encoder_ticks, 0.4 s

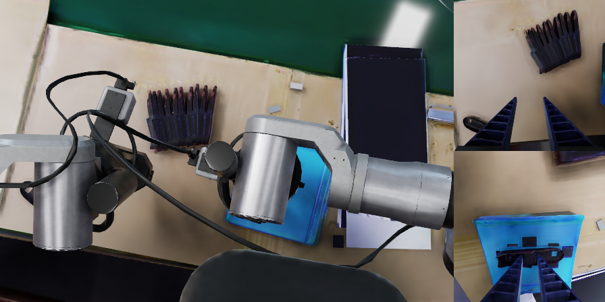R joints -68 -25 77 -98 -54 86 -84, 299 -20 43, 9 0 -100, 99 -12 9, 23. L joints -45 73 -67 -138 37 72 13, 295 206 98, 37 -5 -93, -12 -99 0, 41. Camera 125 22 1117, 20 3 -98, 16 -99 0
1273,1764,2920,938,1433,3032,1094,23,1533,2882,1284,483,2467,2867,2192,41

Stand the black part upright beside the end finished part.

1269,1753,2913,915,1426,3044,1100,21,1533,2882,1284,483,2467,2867,2192,42
